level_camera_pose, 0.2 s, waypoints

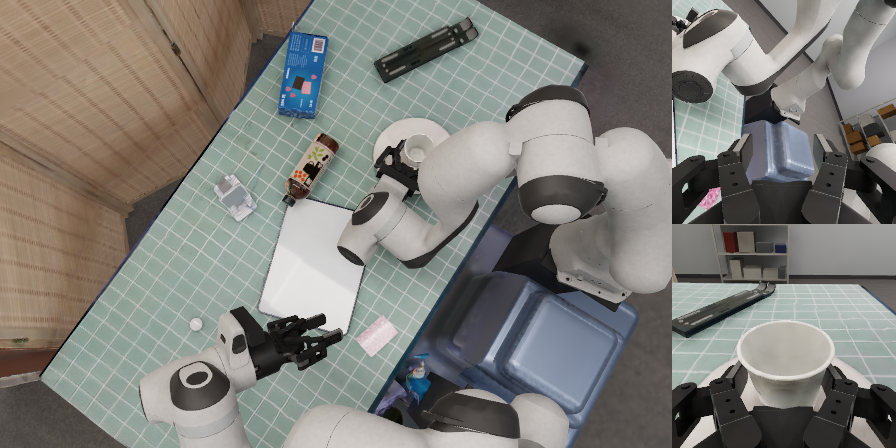R 190 1320 402, 50 34 80, 85 0 -53, 65. L -20 1058 -9, 86 36 35, 49 -76 -43, 55. Camera 1371, 0 99 17, 100 0 0
R548830350550534580585500447065 L495764248586536535549424457055

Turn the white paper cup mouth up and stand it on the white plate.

R548829350550534580585500447085 L495764248585542531552428454055
